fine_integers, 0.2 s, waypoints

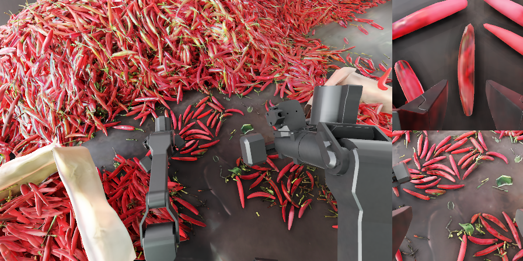R 287 -262 365, 67 -8 -74, -16 -99 -4, 86. L 517 -33 45, 31 6 -95, 25 -97 2, 31. Camera 149 1 753, 50 -26 -83, -46 -89 0
28676,-26236,36524,28969,-2590,11253,8600,51742,-3263,4513,-30532,-3985,-5020,3136

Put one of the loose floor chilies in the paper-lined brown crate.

28661,-26174,36526,28944,-2708,11247,8600,52158,-3265,3601,-30568,-3983,-5041,3265
